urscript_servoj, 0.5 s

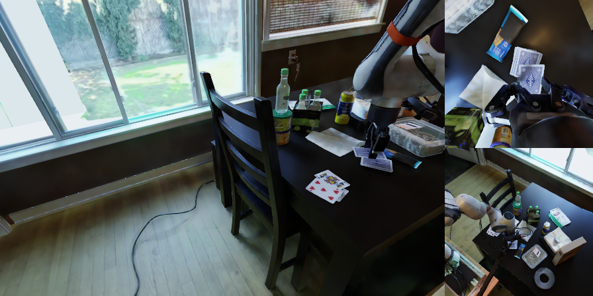R joints -23 21 -9 -133 5 153 -83, 434 -280 57, -2 0 -100, -72 69 2, 60. Camera 103 396 492, 77 -33 -55, -44 -90 -7
servoj([-0.4005, 0.3621, -0.1571, -2.3228, 0.0928, 2.6742, -1.4515])
rq_move(82)

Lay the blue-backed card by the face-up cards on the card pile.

servoj([-0.4401, 0.3835, -0.1805, -2.3294, 0.1680, 2.7156, -1.3505])
rq_move(111)
